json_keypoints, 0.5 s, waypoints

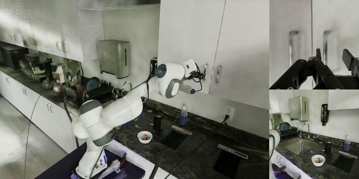R 425 -521 740, 91 -34 -22, 36 93 2, 44. Camera -609 -746 1048, 76 52 -38, 57 -82 0
{"arm": {"points": [315.2, -480.4, 766.6, 413.3, -551.5, 739.2, 436.2, -491.4, 740.6]}}

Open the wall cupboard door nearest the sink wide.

{"arm": {"points": [335.7, -492.4, 772.5, 430.3, -568.5, 745.9, 456.0, -509.2, 746.3]}}
